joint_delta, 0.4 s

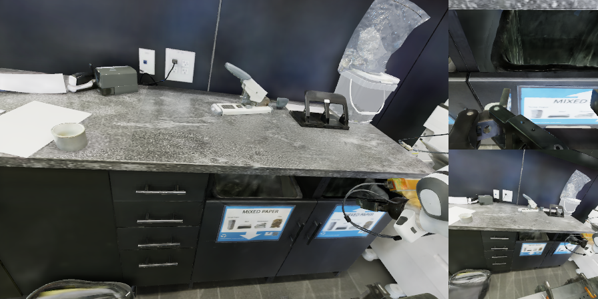R joints -34 47 -8 -115 128 135 22, 531 -359 -99, 80 -1 -59, -2 -100 0, 88. Camera 49 369 436, 80 -24 -55, -17 -97 17

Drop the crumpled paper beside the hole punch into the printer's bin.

R504482496483500501501499
